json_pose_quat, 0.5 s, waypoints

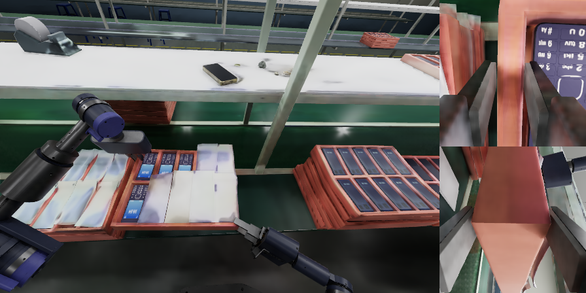R 368 -59 188, 54 84 0, 0 1 100, 45. L 630 315 216, 25 -1 -97, -3 -100 0, 18. Camera 203 37 754, 67 -8 -74, -6 -100 5
{"right": {"position": [0.368, -0.059, 0.188], "rotation": [0.200, 0.197, 0.681, 0.677], "gripper": 0.045}, "left": {"position": [0.630, 0.315, 0.216], "rotation": [0.001, 0.992, -0.017, 0.128], "gripper": 0.018}}

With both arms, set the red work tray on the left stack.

{"right": {"position": [0.372, 0.135, 0.201], "rotation": [0.194, 0.197, 0.682, 0.677], "gripper": 0.034}, "left": {"position": [0.633, 0.511, 0.228], "rotation": [-0.002, 0.992, -0.016, 0.128], "gripper": 0.006}}
